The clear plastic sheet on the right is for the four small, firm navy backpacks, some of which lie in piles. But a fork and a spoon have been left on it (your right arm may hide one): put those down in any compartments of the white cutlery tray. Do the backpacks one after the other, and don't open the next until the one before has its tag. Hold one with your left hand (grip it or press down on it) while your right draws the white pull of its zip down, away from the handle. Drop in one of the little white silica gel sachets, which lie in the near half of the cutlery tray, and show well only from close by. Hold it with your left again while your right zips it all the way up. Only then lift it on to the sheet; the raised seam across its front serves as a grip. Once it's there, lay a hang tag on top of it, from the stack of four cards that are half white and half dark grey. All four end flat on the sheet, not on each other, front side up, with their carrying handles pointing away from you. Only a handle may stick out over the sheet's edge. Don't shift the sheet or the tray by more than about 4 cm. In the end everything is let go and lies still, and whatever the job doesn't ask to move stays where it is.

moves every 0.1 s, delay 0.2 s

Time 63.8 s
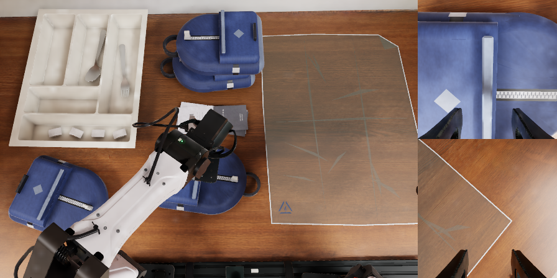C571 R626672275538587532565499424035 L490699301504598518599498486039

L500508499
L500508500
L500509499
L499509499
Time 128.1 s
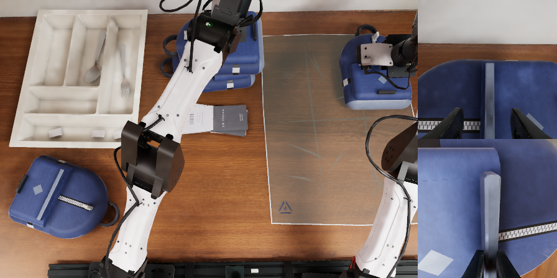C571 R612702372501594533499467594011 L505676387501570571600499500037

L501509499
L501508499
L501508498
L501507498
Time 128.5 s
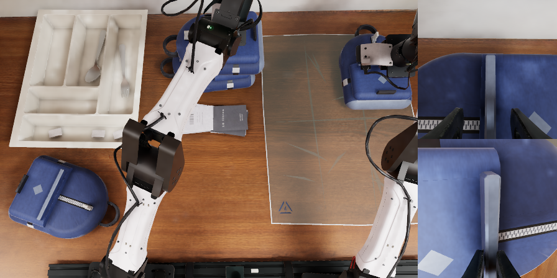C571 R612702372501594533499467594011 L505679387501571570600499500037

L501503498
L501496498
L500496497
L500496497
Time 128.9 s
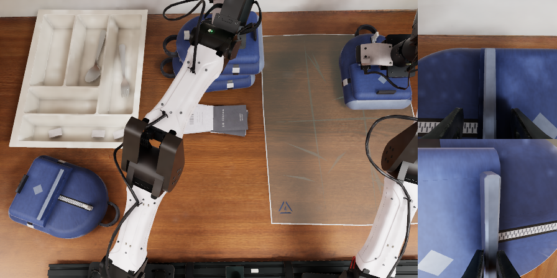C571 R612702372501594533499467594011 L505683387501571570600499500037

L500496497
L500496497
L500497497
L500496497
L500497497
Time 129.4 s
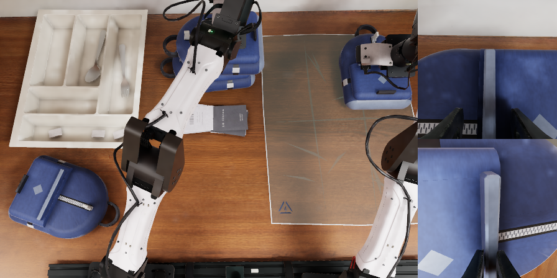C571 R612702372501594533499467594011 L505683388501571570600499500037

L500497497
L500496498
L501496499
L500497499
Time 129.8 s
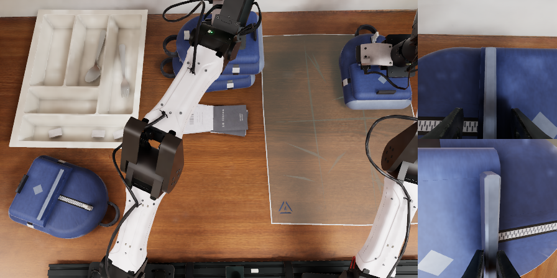C571 R612702372501594533499467594011 L505683387501571570600498501037

L500497499
L500497499
L500497500
L500497500
L500497500
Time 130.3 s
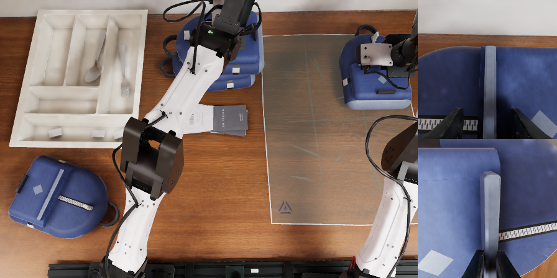C571 R612702372501594533500467594011 L505683387501571570600499501037

L500497500
L500497500
L500497500
L500497500
L500497501
L500497501
L500497501
L500497501
L500497501500500500463
L500497501500500500463
L500497502501500500488
L499497503501499500493
L499498503501499500493
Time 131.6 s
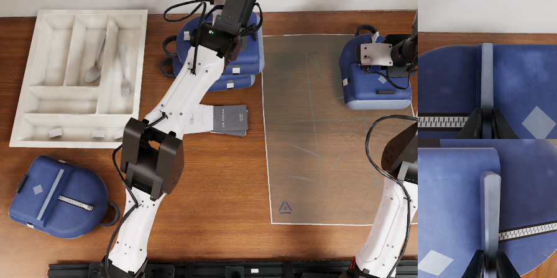C571 R612702372501594533500467594011 L505683386501572569600499500009

L499498503501499500493
L500498504
L500498504
L500490503
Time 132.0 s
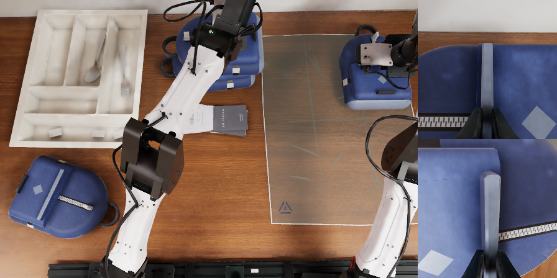C571 R612702372501594533500467594011 L505682386501572569600499500009

L499484502
L498475497
L497470493
L496469489500501500493
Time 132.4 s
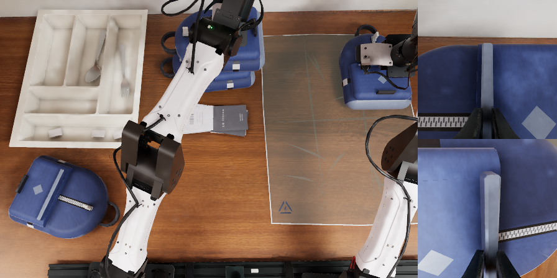C571 R612702372501594533500467594011 L505676386500572570600499500009

L497472479501509500493
L499474469502517499493
L499479459501524500493
L502482456501528499493
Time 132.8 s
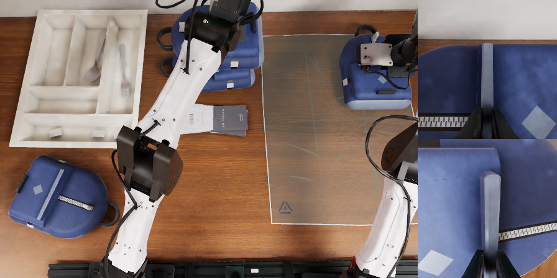C571 R612702372501594533500467594011 L504670382502572569600500498009

L502489458500530499493
L500498458498531500493
L501503458498531501493
L503502458499532500493
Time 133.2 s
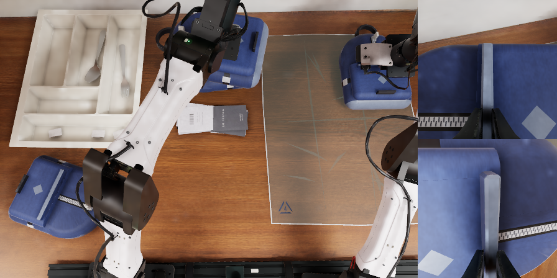C571 R612702372500594533500467594011 L504664370518571568597500474009

L506499457500533499493
L506498456501533498493
L505499456501533498493
L505500456501533498493
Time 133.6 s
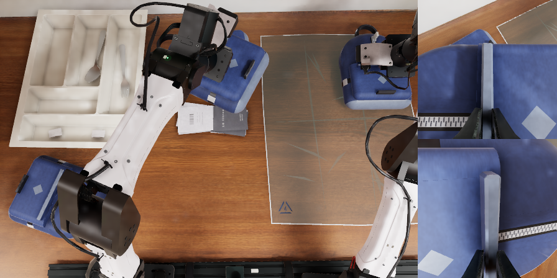C571 R612702372500594533500467594011 L503666358534574559586501449009

R500500499500499500530 L505503455500533497493
R500500499500499500530 L505505453500533497493
R502490497501500498518 L505507452500533497493
R504481495502500497500 L506507452500534496493
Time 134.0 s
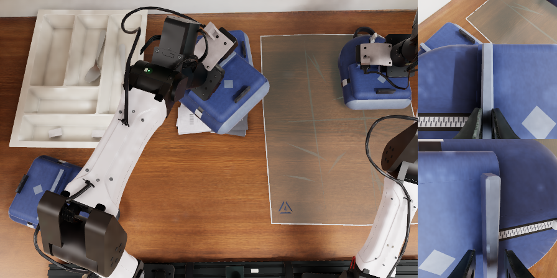C571 R611702372499594534500466594031 L502666347548574547568501427009

R496469492502500497507 L506506455500532496493
R488457489503500498506 L506505458501530495493
R484453490504500498500 L505504464501526495493
R475461490503500498505 L504504466501524494493
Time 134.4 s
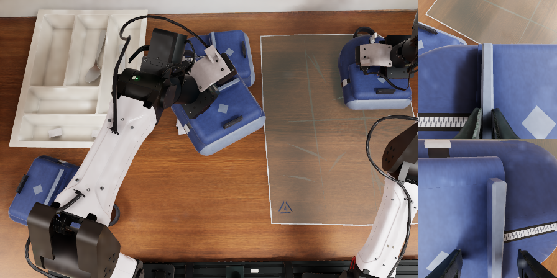C571 R610701370498595532500468595046 L502669335558576530546500411009

R467476489500500500505 L504504467500522494493
R462487487498500501500 L504505466500522494493
R473491491 L504503472500518494493
R474488492500501500506 L504503473500518493493
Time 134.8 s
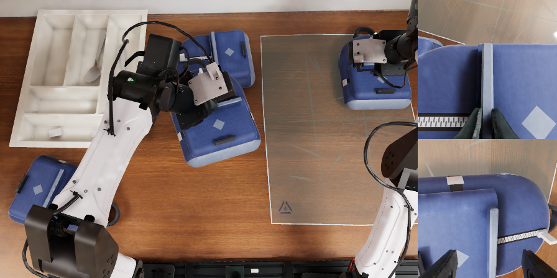C571 R600693367495595532499468595051 L502671328562576518526500404009

R473485492501502500506 L503504470499518493493
R466484490500501501500 L503507467498520493493
R473483494 L504505473498516493493
R473484493501501500505 L504505474499516493493
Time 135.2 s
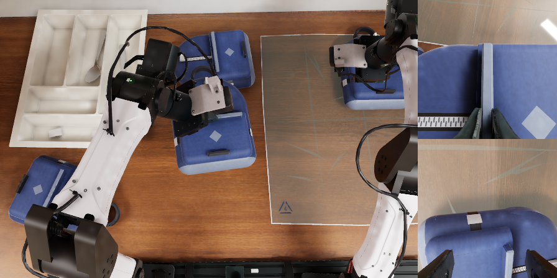C571 R588694364492596527499473596057 L502673321564576508511501401009

R472487489499502501505 L503507471498517493493
R465487487498501502500 L502510467496519493493
R473486490 L503508474497515493493
R472486490500501501506 L504508476497515492493
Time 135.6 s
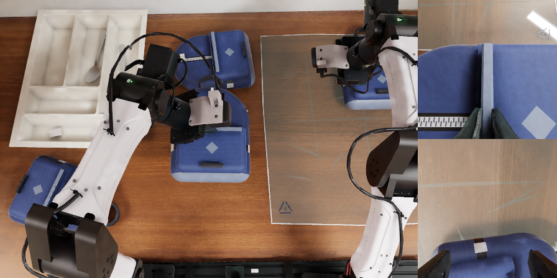C571 R577694362489596524499475597061 L502675315564577498496501400009

R471487488499501501506 L504511473496516493493
R465487487499501502500 L503513469495518493493
R472487490 L504513474494514493493
R472487489499501502505 L505513474494515493493
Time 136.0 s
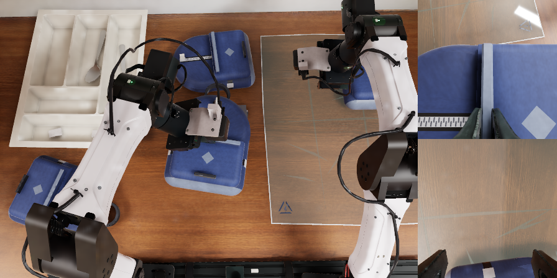C571 R565693359486597521498479598067 L501676310563577490481503402009

R472488488499502502505 L505514471493516493493
R465487489499501502500 L505515468493518493493
R472487492 L506513474494514493493
R472489493500501502506 L507513474494514493493
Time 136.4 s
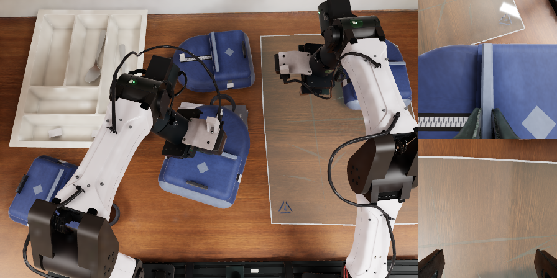C571 R554694356483597516498483599071 L500678304560577480467502406009

R471491494500501503506 L507514470493515494493
R465492493500501503500 L505516466492517495493
R472493496 L505514472492514495493
R471497496500501503505 L504520474493513495493
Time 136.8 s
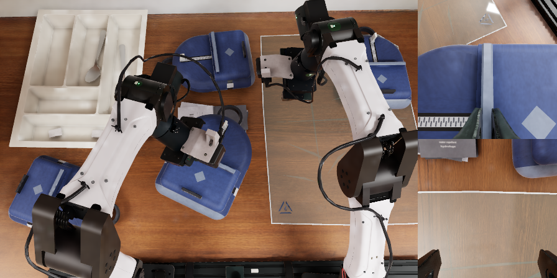C571 R543694352480597513498486599077 L500680298558577472454502411009

R471502496499501503505 L503528473493513496493
R465506494497501503500 L502534470493514496493
R471507497 L503527475493511496493
R471513496497501502506 L503529481493507496493
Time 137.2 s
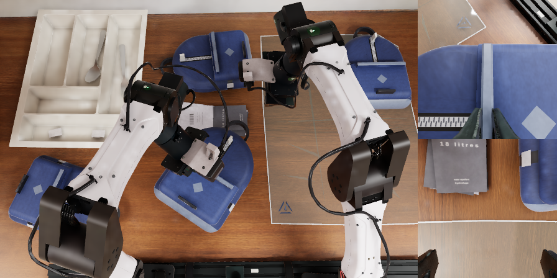C571 R532693349476596511498489599081 L499685293553576463442501418009

R472517496497501502506 L504533486494503496493
R467519495497501503500 L504540486492502497493
R473516498498500502500 L503531483491501498493
R475518497497500502505 L502522482491501498493
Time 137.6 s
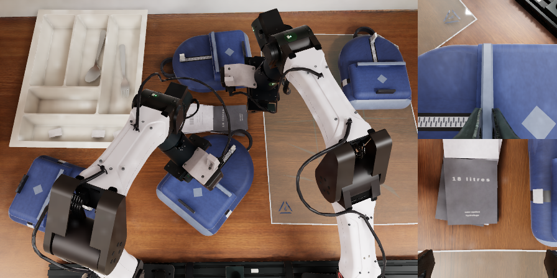C571 R521697346472596507497492600087 L500694292551577461436504423009

R478519499498501502505 L503515483492500497493
R478517501499501502500 L503514484492500497493
R479515499499500502500 L503514483491500497493
R482514500 L503513483491500497493
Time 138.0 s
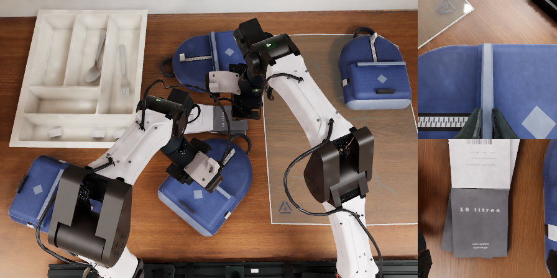C571 R512702344469595502497496600091 L500700292551577461436503423009

R488510503 L503511484491500497493
R490508504501501501500 L503509483491500497493
R492507505 L503508484492500497493
R492508504 L503507484492500497493
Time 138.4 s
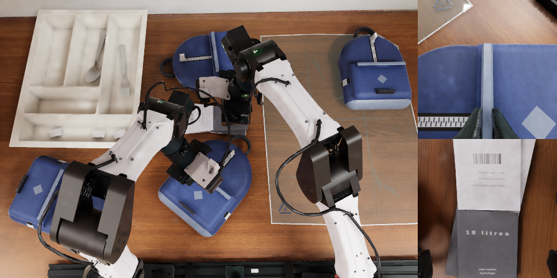C571 R506705342468595500497499600091 L500702291550577460436502423009

R492509504501500500500 L503507484492500497493
R492509503 L503506483492500497493
R492510503501499501500 L503505486493500497493
R494507504 L503503491495500497493
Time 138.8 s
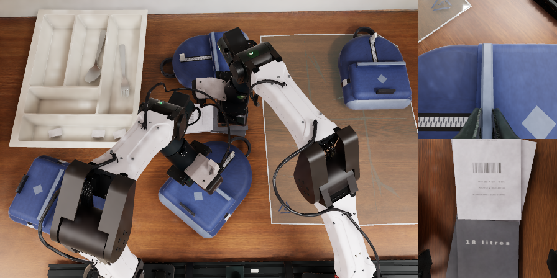C571 R504707342467594499497500600091 L500703290551576459436501423009

R496505504 L502502495497500498493
R499505504 L501501498
R499505504
R500505504
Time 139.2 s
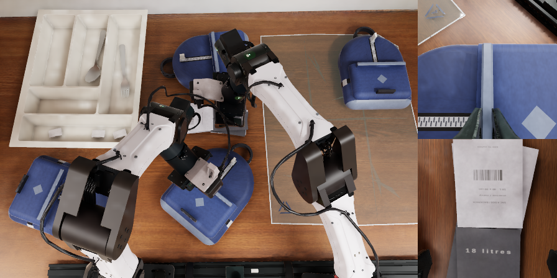C571 R502707342465594499497500600091 L500704287553572455436499423009

R500505504
R500504504
R501503502
R501502502
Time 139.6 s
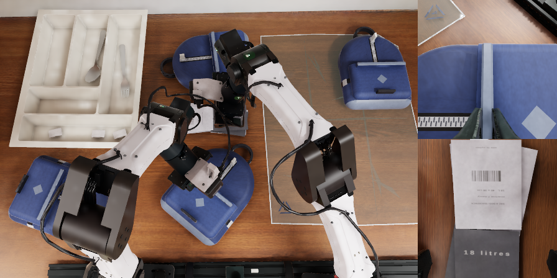C571 R502708342465594499497499600091 L501704287553572455436499423009

R501500502
hold
hold
hold
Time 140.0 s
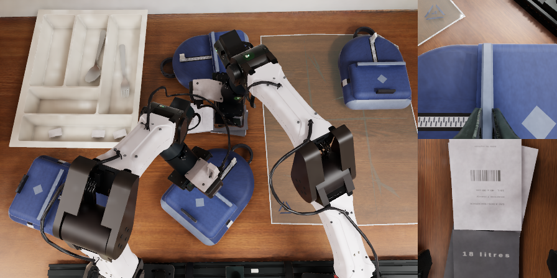C571 R502709342465594500497499600091 L501704287553572455436499423009

hold
hold
hold
L499500500500500501529
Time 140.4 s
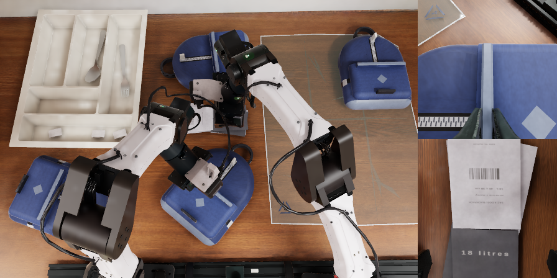C571 R502709343466594500497499600091 L501704287553572455436499423009

L499500500500500501529
L499499500500500500518
hold
hold
hold
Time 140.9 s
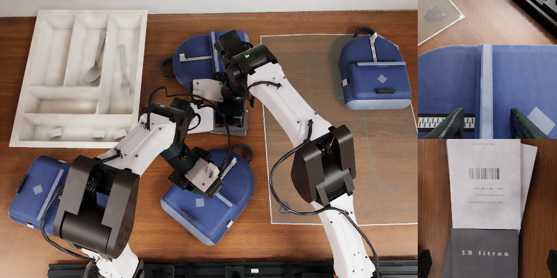C571 R502709343466594500497499600091 L501704287553571454436499423036

R496506499 L500497501503500503500
R492513498 L500494501506500506500
R491524494 L499487502510500511500
R494536489496501498500 L499480503516500516500
R500537488494502497500 L497475505519499519500
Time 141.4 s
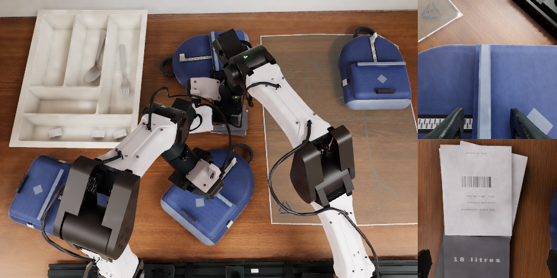C571 R499709345464593504496494600091 L501704286550574454436497424036

R505532489494502497500 L496475507520498521500
R506521492495502497500 L492478507521497521500
R506513493495502498500 L489482505521497522500
R506511493496502498500 L485486501522496522500
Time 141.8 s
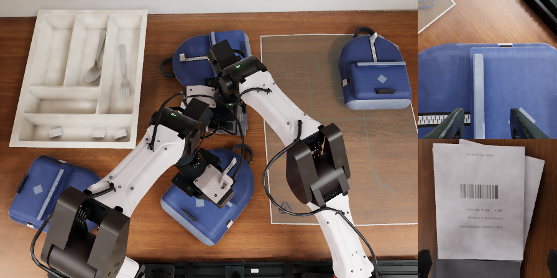C571 R497717343464593503495495600091 L501698285535587465434497425036

R505509494496502498500 L483489499522496522500
R506509494496502498500 L480492496522496522500
R505509494496502498500 L476496492521496523500
R505509494496502498500 L475498491521495523500
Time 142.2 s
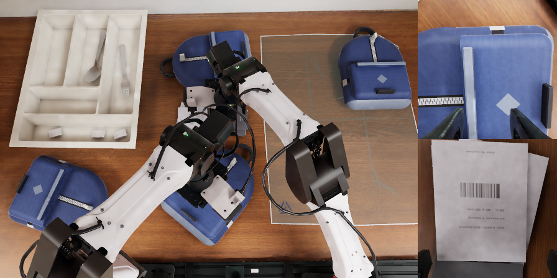C571 R497717343464593503495495600091 L499695283515597483434497425036

R505507494497502498500 L475496493522495522500
R504505496 L475495494523495521500
R503502498 L476495495523495521500
L478498496523495520500
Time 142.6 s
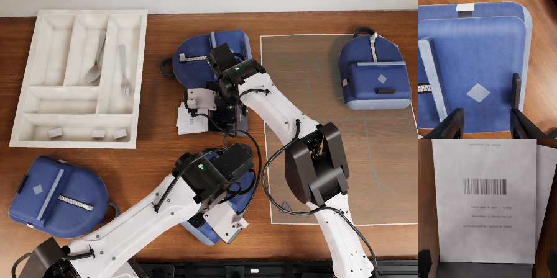C571 R498720342466594501497498600091 L493695276492600500433494426036

L479502497524495518500
R500498501 L484509502519495512500
R500498501 L489513506514495507500
R500498501 L494514508509496503500
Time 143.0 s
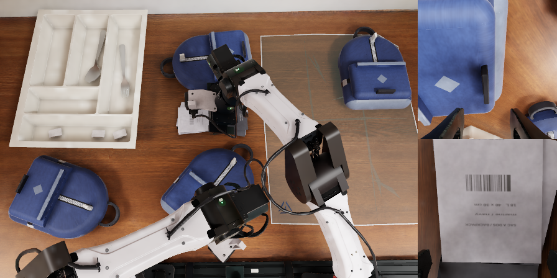C571 R499720342466594500497499600091 L487696271471594516434493425036

R500498501 L497513507507498502500
R500498501 L497508505505500501500
R500498501 L498507504505500501500
R500498501 L499507505504500501500
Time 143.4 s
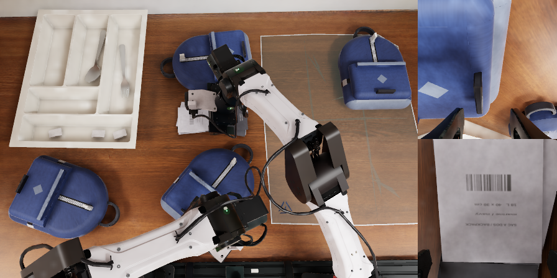C571 R499720341467594500497499600091 L485701272467592521438495422036

R500498501 L499508505504500501500
R500498501 L498508504504501501500
R500498501 L498508504504501501500
R500498501 L498506504504500501500
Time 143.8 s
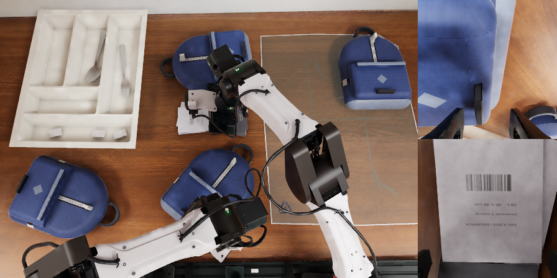C571 R499720341467594500497499600091 L485703272466592521438495422036

R500498501 L498504504503500501500
R500498501 L499502504503500500500
R500498501 L499501504503501500500
R499498501 L499501504503501500500
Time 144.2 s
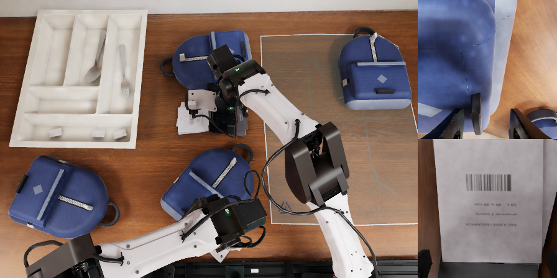C571 R499720341467594500497499600091 L485705272466592521438495422036

R499498500 L499500504503501501500
L499500504503501501500
L499500503
hold
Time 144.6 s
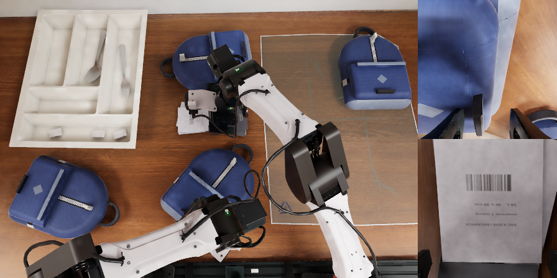C571 R499720341467594500497499600091 L485705272466591523438496422036

L500499501501500500464
L500499500500500500464
L500500500500500499489
hold
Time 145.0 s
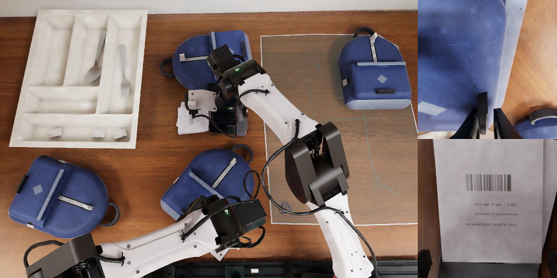C571 R499720341467594500497499600092 L485705273466591525437498422009

hold
hold
hold
hold
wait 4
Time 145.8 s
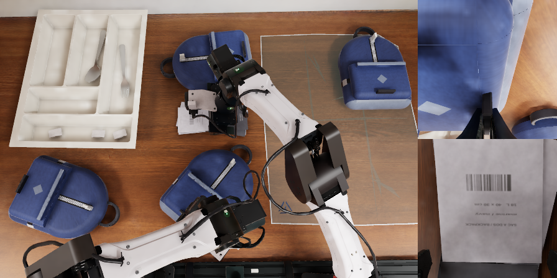C571 R499720341467594500497499600092 L485705273466591525437498422006

hold
R500499501500500500476
R500499501500500500476
R500499501500500500489
R500499501500500500494
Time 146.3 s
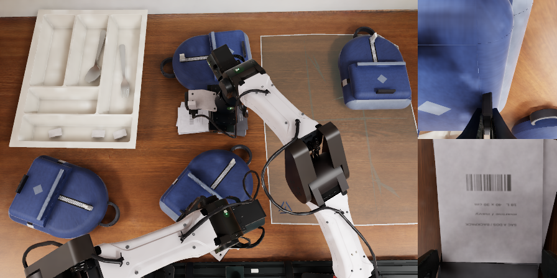C571 R499720341467594500497499600077 L485705273466591525437498422006

R500499501500500500494
R500499500500500500494
R499499501500500501504
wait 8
R499499500500499500520
R499499500500499500520
R499501500500500500512
